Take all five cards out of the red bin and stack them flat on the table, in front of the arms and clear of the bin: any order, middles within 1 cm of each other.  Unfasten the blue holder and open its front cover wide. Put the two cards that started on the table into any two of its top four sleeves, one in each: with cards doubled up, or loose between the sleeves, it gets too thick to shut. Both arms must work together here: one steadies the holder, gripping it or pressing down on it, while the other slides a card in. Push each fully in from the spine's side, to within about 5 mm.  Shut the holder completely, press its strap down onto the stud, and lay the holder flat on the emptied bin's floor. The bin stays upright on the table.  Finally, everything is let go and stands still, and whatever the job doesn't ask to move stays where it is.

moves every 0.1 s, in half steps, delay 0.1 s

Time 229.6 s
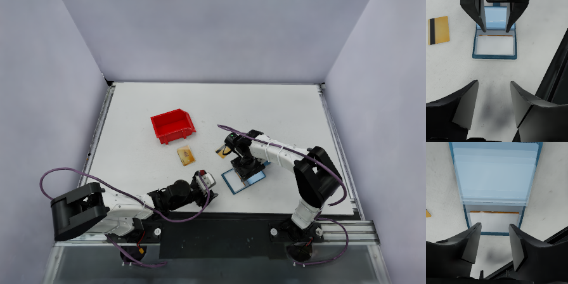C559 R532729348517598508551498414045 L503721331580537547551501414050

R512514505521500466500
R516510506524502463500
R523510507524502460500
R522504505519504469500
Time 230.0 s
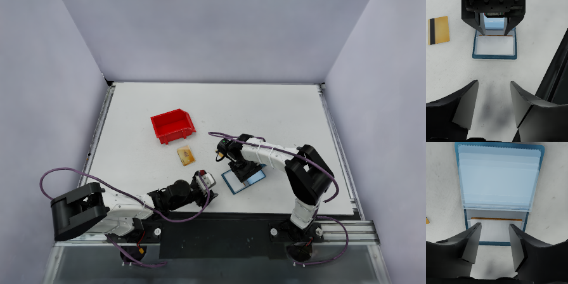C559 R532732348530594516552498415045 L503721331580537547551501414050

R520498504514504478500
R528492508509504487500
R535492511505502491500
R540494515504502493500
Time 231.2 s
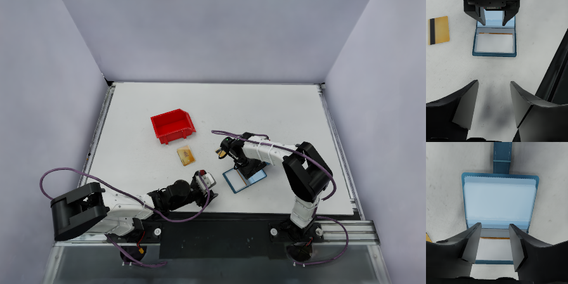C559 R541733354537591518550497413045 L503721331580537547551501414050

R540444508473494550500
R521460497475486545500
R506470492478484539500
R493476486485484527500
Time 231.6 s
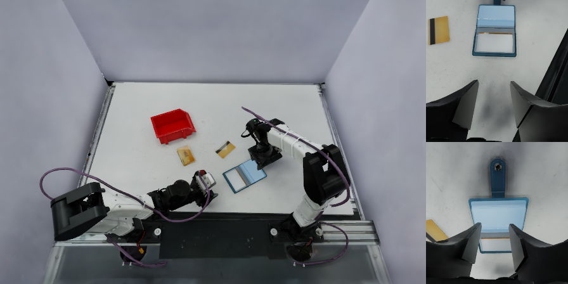C559 R550726359518598507545498411045 L503721331580537547551501414050

R487480484492486519500
R486484486495490512500
R490486487496494507500
R492488488499496504500
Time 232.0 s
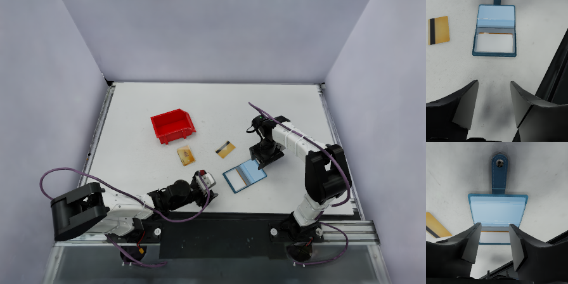C559 R550725359510599503550498413045 L503721331580537547551501414050

R492488491499496504500
R495488493
R497488495
R498490499
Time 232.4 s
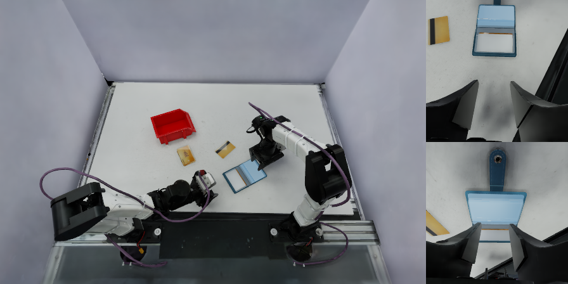C559 R549725358508600501551497414045 L503721331580537547551501414050

R499494502
hold
hold
hold
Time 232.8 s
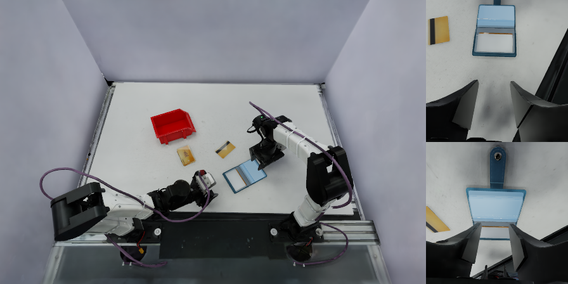C559 R549724357507600502551498414045 L503721331580537547551501414050

R489502509500482500540 L515506510
R479500519500466500540 L532512522500502500500
R461502533499436502537 L561518539
R449512538494414500511 L588508554504506493500
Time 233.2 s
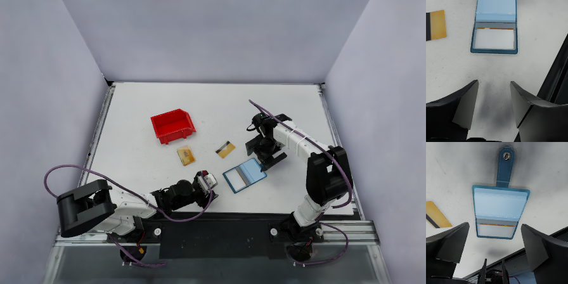C559 R547721360506600505558501418086 L505725332578541547551502414050

R445520537490398499507 L596494560506506487500
R445520534488392498500 L593486558507508485500
R444518531488388498500 L573480544507508485500
R444516531488386498500 L560480535506508487500
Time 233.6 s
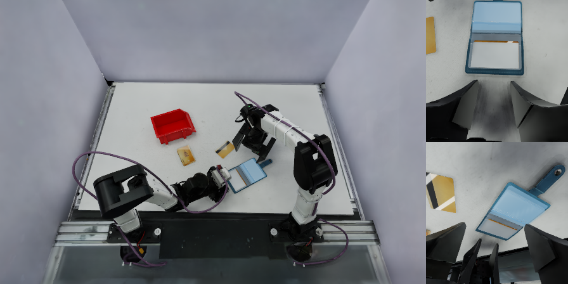C559 R538721368502600507588502452094 L517730340578542546550502414050

R444518529488384495500 L536482523506506490500
R447520528487384494500 L522482514505506491500
R450522525487384494500 L513482509504504493500
R451522524485384493500 L512480508504504493500
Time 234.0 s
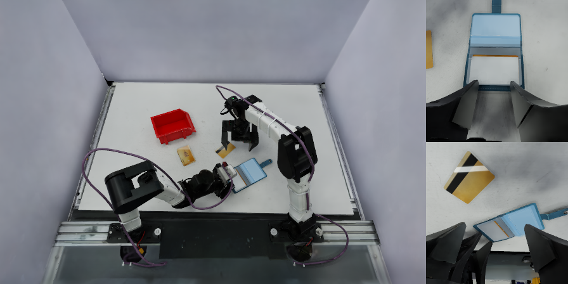C559 R527721376499600506600501504094 L521730342579540546549501413050

R459524517487394491500 L509482508502504494500
R463522513487404491500 L509482508502504494500
R476524503487422491500 L509484508502504494500
R483522501487438491500 L506488505
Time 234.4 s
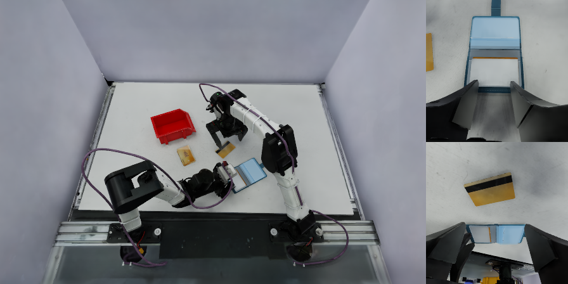C559 R519721381498600505586499551094 L522729343580539545549501413050

R497524495488460492500 L504492501
R501524490490476494500
R503526487490488494500
R499526489491492495500
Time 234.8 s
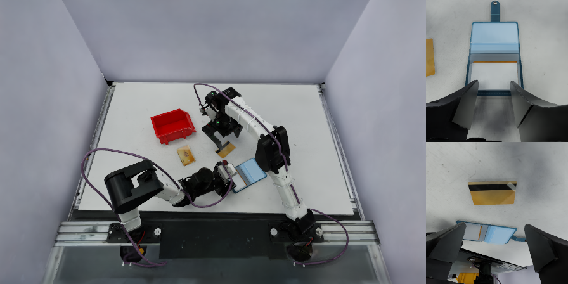C559 R517720382499600502574499567094 L523728343582537544547501412050

R497526492493496496500
R495526493494496498500
R494524495
R495516496
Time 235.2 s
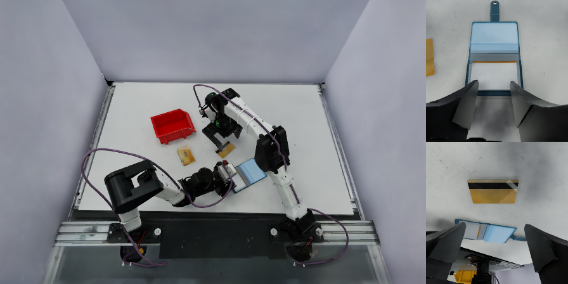C559 R518722381501600500573499569094 L523728343582537544547501412050

R497510497
R500506500
R500504500
hold
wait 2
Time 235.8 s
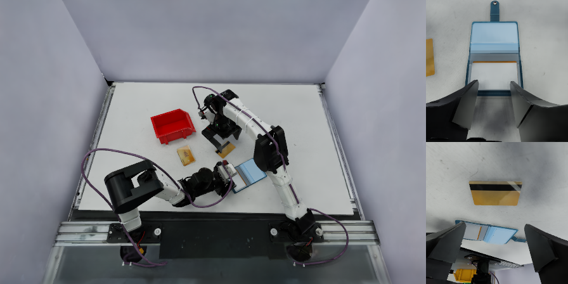C559 R517723380501600498572500569094 L523728343582537544547501412050

hold
hold
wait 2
R499512502 L500510500
R499526502 L500520500
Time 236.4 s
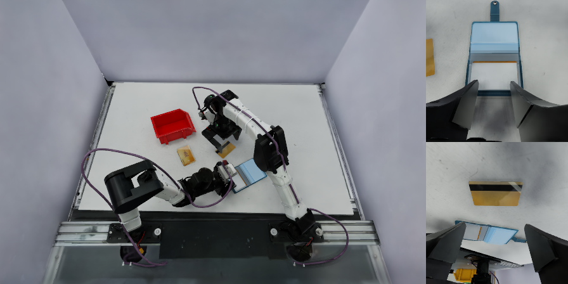C559 R517724380501600498572500569094 L523728343582537544547501412050

R497540503 L500530500
R496546505 L498540499
R492538509 L497542497
R492532509 L497538497
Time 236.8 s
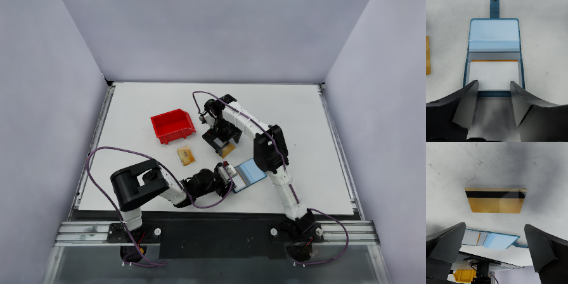C559 R518731379503600496572501569094 L523731343582537544547501412050

R491516511506500502500 L495530496
R492508509 L490532494
R495500506 L487530491496500507500
R497500503 L484532491495500509500
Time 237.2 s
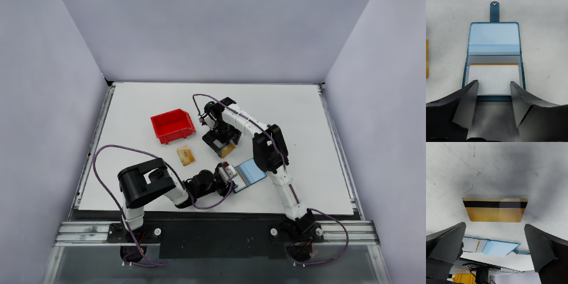C559 R517734380502600498572500569094 L525731344583533545547501412050

L484532491495500509500
L484532491495500509500
L484532491495500509500
L484530491495500509500
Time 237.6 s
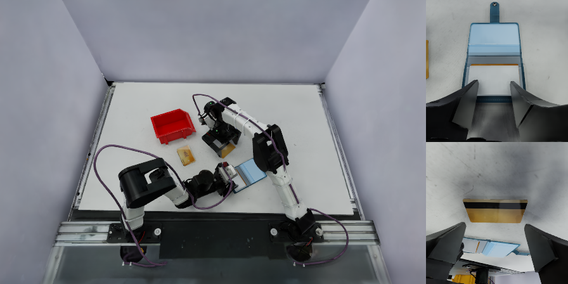C559 R517734380501600498572500569094 L525731344583532545547501412050

L482530490495500509500
L482530490494500510500
L485530490494500510500
L487528491495500512500
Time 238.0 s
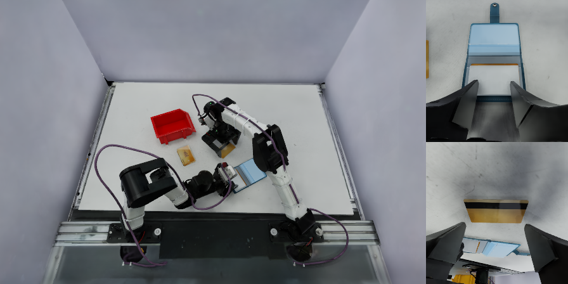C559 R517734380501600498572500570094 L525731344584531545547501412050

L487528491495500512500
L487528491495500512500
R502510501 L488528492494500510500
R503522503 L488528492494500510500
R504528501 L488528492495500512500
R506530500 L488528492495500512500
R503520503 L488526492495500509500
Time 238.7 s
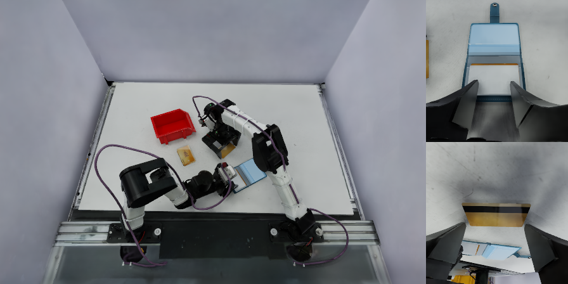C559 R517736380502600498572500570094 L525731344584531545547501412050

R503514503 L488524492495500509500
R503512505 L488524492495500509500
R503512505 L490524494495500509500
R505512504 L490524494495500509500
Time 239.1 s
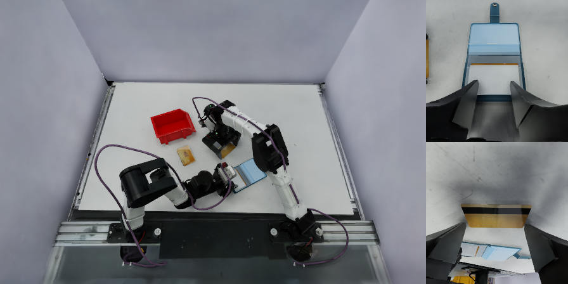C559 R517737380502600498572500570094 L525731344584531545547501412050

R503512505 L490524494495500509500
R503512505500500503493 L490524494495500509500
R505512504500500503493 L490524494495500509500
R505512504502500501489 L490524494495500509500
R502512504500500500493 L490524494495500509500
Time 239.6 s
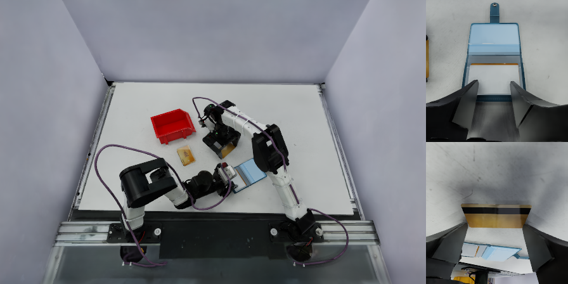C559 R517737380502600499572500570088 L525731344584531545547501412050

R502512504500500500492 L490524494495500509500
R502512504500500500494 L490524494495500509500
R503492505500502500495 L490524494495500509500
R503472505499502502495 L490524494495500509500
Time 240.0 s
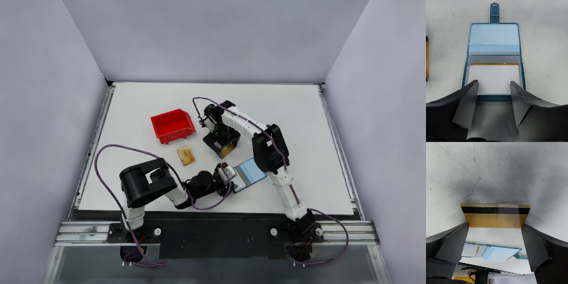C559 R517737380502600499572500570085 L525731344584531545547501412050

R503454505499502502505 L490524494495500509500
R502434507 L490524494495500509500
R505426497498518499500 L490524494495500509500
R513426485494536498500 L490524494495500509500
R523440464491566495500 L490524494495500509500
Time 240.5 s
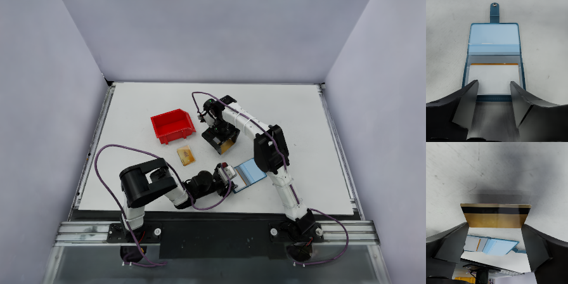C559 R516729381500600501573499568085 L525731344584531545547501412050

R528448448488588495500 L490524494495500509500
R535458438490604497500 L490524494495500509500
R539454433493612499500 L490524494495500509500
R531450439499616502500 L490524494495500509500
